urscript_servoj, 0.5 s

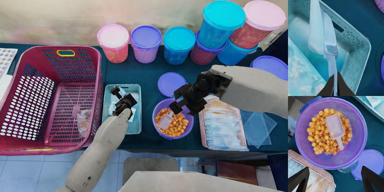R joints -55 -55 82 123 13 -31 73, 386 -104 315, -4 17 -98, 82 57 7, 74. L joints -9 20 -23 -103 70 14 -50, 495 163 128, 65 3 -76, 48 -80 37, 4. Torso joints -88. Base. Head 0 66. Camera 166 61 896, 41 1 -91, 1 -100 0
servoj([-0.9678, -0.9650, 1.4293, 2.1471, 0.2333, -0.5360, 1.2672]) # right
rq_move(45) # right
servoj([-0.1653, 0.3534, -0.4023, -1.7978, 1.2267, 0.2363, -0.8737]) # left
rq_move(242) # left
set_torso([-0.088])
set_base([0.000, 0.000, 0.0000])
set_head([0.0000, 1.1558])

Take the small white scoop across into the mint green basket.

servoj([-0.9196, -0.9810, 1.3990, 2.1755, 0.2254, -0.6384, 1.3155]) # right
rq_move(43) # right
servoj([-0.1867, 0.2921, -0.3914, -1.6856, 1.1222, 0.1975, -0.8020]) # left
rq_move(255) # left
set_head([0.0000, 1.1577])
